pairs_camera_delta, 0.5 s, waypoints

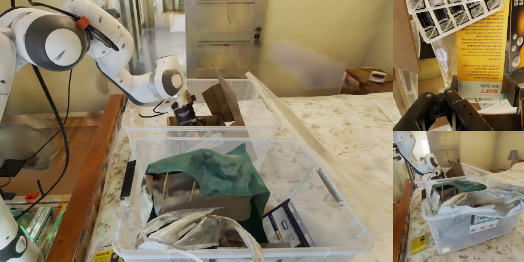R -6 54 1043, 30 90 31, 95 -30 -2, 58. Camera 661, 0 -83 -56

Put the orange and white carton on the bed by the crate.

position x=-1 y=-2 z=+0 rotation rx=-1.3 ry=+0.6 rz=-0.4 grip=-54
